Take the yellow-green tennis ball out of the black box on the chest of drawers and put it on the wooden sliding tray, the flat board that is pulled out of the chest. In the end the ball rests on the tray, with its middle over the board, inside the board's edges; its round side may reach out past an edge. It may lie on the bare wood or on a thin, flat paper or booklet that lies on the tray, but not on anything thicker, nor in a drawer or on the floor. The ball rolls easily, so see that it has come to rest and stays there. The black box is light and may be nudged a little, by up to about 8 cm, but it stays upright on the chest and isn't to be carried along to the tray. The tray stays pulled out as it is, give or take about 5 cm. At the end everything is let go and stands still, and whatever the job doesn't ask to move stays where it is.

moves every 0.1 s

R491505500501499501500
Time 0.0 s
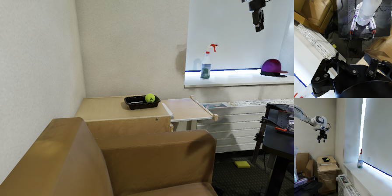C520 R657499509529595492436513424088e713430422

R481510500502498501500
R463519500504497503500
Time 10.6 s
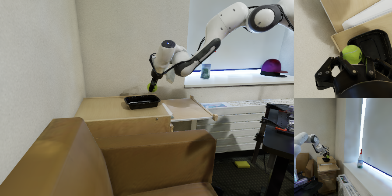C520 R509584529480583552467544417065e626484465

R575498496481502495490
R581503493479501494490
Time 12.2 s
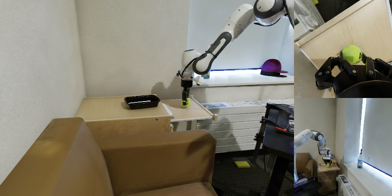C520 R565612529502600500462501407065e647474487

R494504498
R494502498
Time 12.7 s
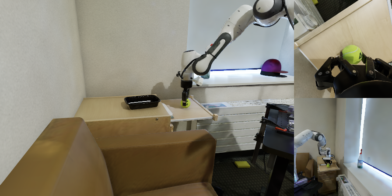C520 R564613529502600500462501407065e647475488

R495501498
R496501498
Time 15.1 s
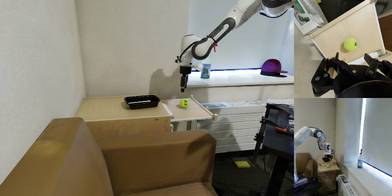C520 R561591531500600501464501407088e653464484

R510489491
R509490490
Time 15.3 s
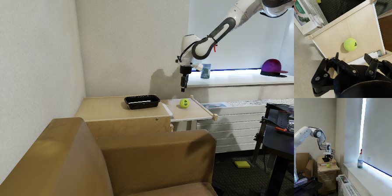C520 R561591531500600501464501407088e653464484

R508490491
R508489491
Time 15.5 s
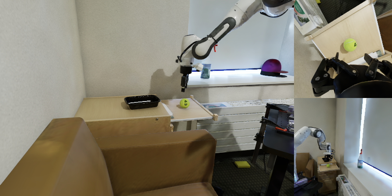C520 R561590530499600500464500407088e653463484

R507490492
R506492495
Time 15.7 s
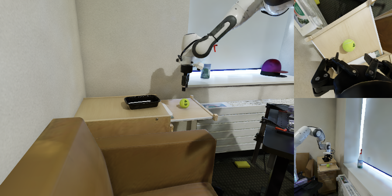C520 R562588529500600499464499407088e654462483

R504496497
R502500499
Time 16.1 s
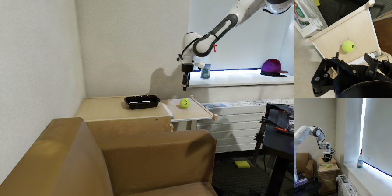C520 R563587528501600499464499407088e655460482

R499502503
R498502503
R498502502
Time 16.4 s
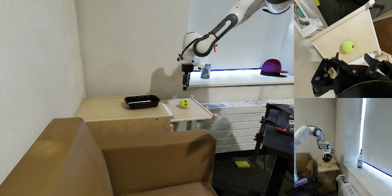C520 R564587528501600499463499407088e655460483

R498502502
R497502501
R497502501
R497502501
R497502501
R497501501
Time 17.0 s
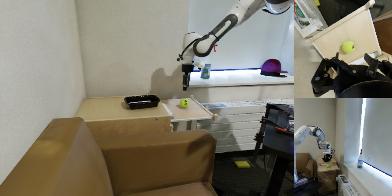C520 R564588528501600499463499407088e655460483

R497501501
R497500501
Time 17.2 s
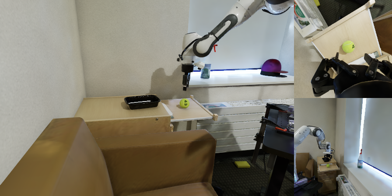C520 R563588528501600499463499407088e654461483

R498500501
hold
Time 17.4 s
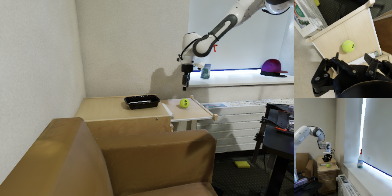C520 R563588528500600499463499407088e654461483

hold
hold
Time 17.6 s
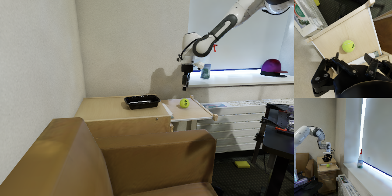C520 R563588529500600499463499407088e654461483

hold
hold
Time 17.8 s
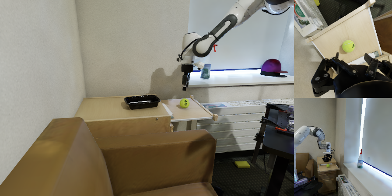C520 R563588529500600499463499407088e654461483

done
